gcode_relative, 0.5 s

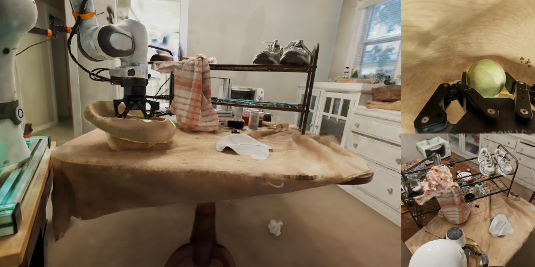R 353 124 63, 0 -1 -100, 100 -9 0, 64. Camera 189 -663 238, 47 85 -23, 88 -47 6

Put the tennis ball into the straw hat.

G91 G1 X0.0 Y-0.1 Z-0.9 A0.0 B0.1 C-0.2 S76.6
